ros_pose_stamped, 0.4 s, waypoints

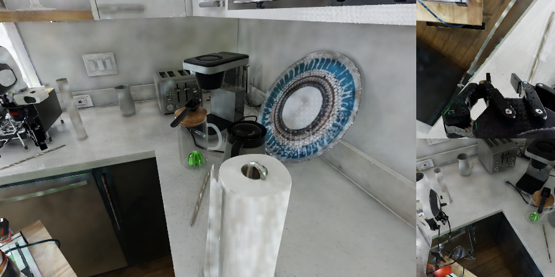R 257 363 93, 1 -2 -100, -5 100 -2, 45. Camera 145 -569 514, 65 56 -51, 64 -76 -2
pose: {position: {x: 0.2572, y: 0.3628, z: 0.0932}, orientation: {x: -0.027, y: 1.000, z: -0.008, w: 0.005}}
gripper: {position: 0.0447}

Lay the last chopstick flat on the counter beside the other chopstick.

pose: {position: {x: 0.2301, y: 0.4722, z: 0.0609}, orientation: {x: 0.018, y: 1.000, z: 0.000, w: 0.000}}
gripper: {position: 0.0439}
